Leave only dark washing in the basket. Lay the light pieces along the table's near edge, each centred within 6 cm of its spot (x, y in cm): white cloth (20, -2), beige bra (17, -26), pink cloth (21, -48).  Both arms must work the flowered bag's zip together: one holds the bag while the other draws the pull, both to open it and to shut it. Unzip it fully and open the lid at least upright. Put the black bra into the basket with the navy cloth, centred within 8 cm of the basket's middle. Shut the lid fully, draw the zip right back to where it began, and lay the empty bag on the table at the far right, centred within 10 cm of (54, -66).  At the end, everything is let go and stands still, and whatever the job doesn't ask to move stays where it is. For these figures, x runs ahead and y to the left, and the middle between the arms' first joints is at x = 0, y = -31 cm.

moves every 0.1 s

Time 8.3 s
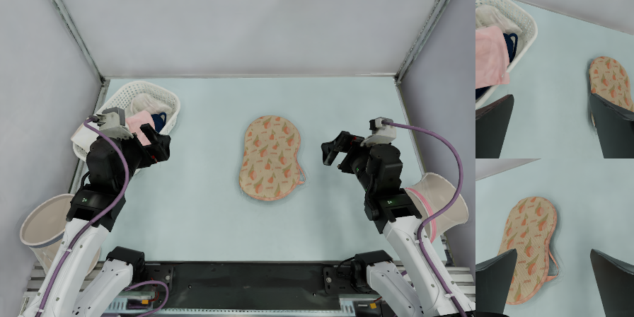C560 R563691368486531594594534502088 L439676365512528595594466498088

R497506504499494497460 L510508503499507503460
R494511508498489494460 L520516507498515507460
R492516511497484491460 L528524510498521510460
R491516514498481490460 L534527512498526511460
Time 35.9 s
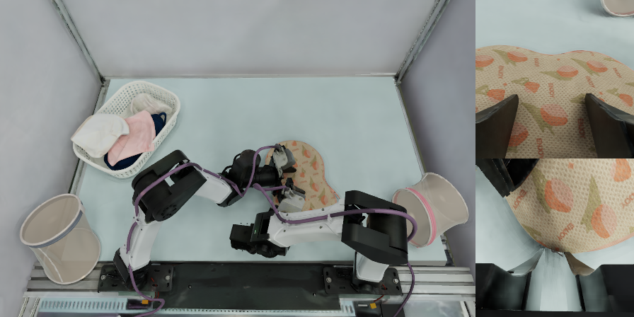C560 R525736326531573561590499456021 L540724360596519519521490403077

R500500500500500500495 L483549486489500515500
R500500500500500500495 L483549486489500515500
R500500500500500500495 L483549486489500515500
R500500500500500500495 L483549486489500515500
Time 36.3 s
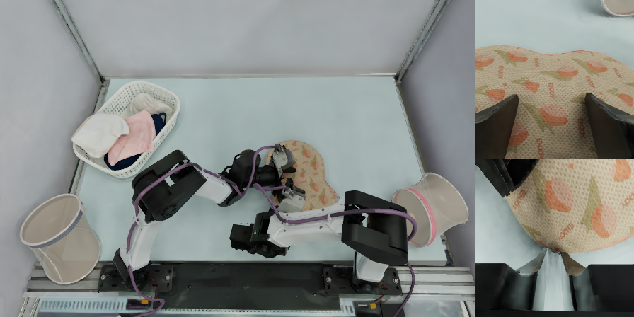C560 R525736326531573561590499456014 L540724360596519519521490403077

R500500500500500500495 L483549486489500515500
R500500500500500500495 L483549486489500515500
R499500500500501501495 L483549486489500515500
R499500501500501501495 L483549486489500515500
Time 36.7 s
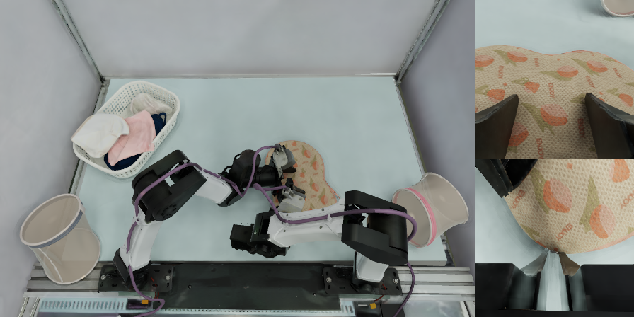C560 R526736326531573561590498456011 L540724360596519519521490403077

R499500501500501501495 L483549486489500515500
R499500500500500501508 L483549486489500515500
R499500498500498501500 L483549486489500515500
R500501497499496501500 L483549486489500515500
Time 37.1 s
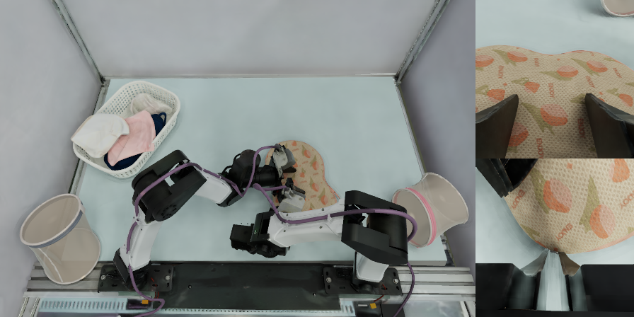C560 R526736326531573561590498456011 L540724360596519519521490403077

R503501494498494502500 L483549486489500515500
R506501492497491502500 L483548486489500515500
R511502489496487501500 L483549486489500515500
R515502486494484500500 L483549486489500515500
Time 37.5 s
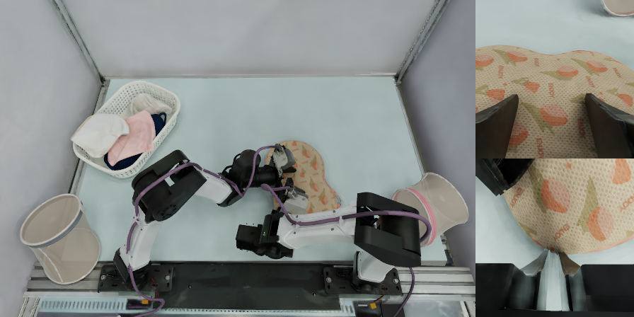C560 R527737325524575562592502462011 L540724360596519519521490403077

R519502486494482498500 L483549486489500515500
R522502486493481497500 L483548486489500515500
R523502487493480495500 L483549486489500515500
R524502488493479495500 L483549486489500515500
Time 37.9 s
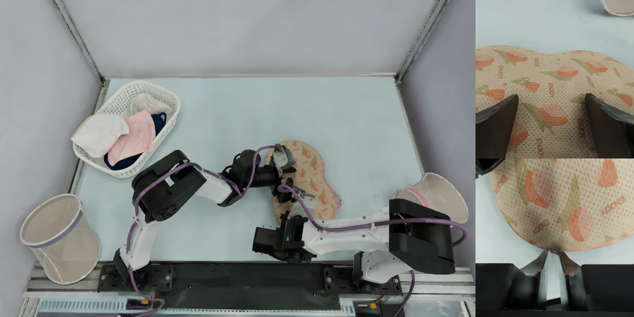C560 R531737322514577562597503475011 L540724360596519519521490403077

R523502490493480495500 L483549486489500515500
R521502492493480496500 L483549486489500515500
R519502494493481496500 L483549486489500515500
R518502494493481496500 L483549486489500515500
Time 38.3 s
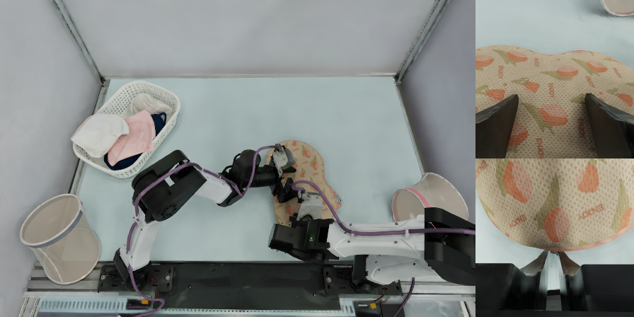C560 R538737320504581558600501492011 L540724360596519519521490403077

R516502495494481496500 L483549486489500515500
R515502495494481496500 L483548486489500515500
R514502496494481496500 L483549486489500515500
R512502496494481497500 L483549486489500515500
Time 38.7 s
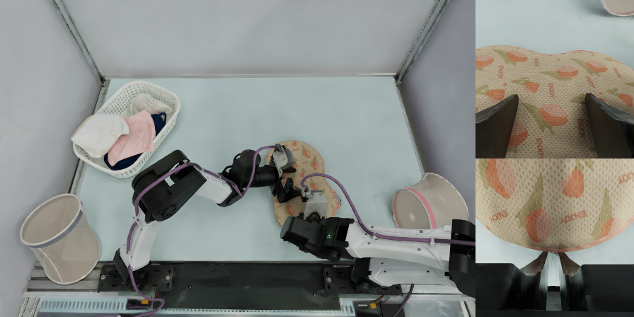C560 R543737320498584554600499505011 L540724360596519519521490403077

R511502496494481497500 L483549486489500515500
R510502496494481498500 L483549486489500515500
R509502496495481498500 L483549486489500515500
R508501497495482499500 L483549486489500515500
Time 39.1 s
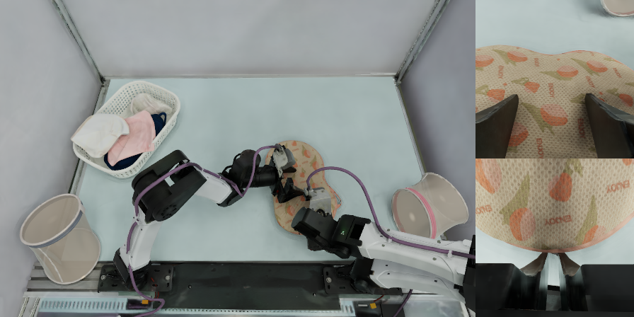C560 R548737321493586550599499517011 L540724360596519519521490403077

R506501497495482499500 L483549486489500515500
R505501496495482499500 L483549486489500515500
R504501496495482499500 L483549486489500515500
R504501497495482500500 L483549486489500515500
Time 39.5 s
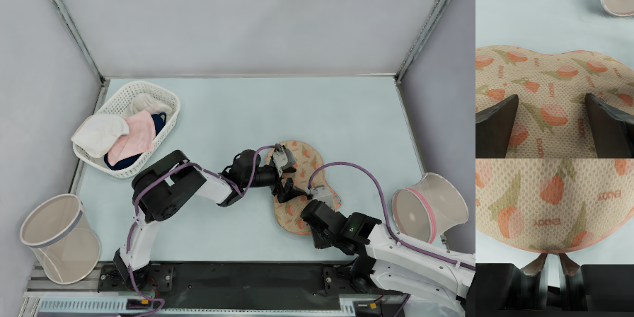C560 R551737322488588546596498527011 L540724360596519519521490403077

R504501497496481500500 L483549486489500515500
R504501498496481500500 L483549486489500515500
R504501498498481500500 L483549486489500515500
R503501498498481500500 L483549486490500515500
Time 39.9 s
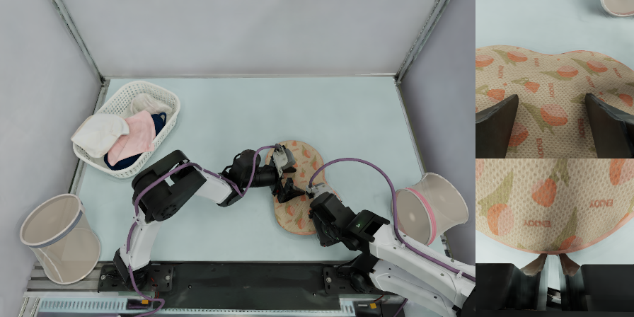C560 R553737323485589542593499536011 L540724360596519519521490403077

R503501498498481501500 L483549486490500515500
R502500498498481501500 L483549486489500515500
R502500498499481501500 L483549486489500515500
R501500498499480502500 L483549486489500515500
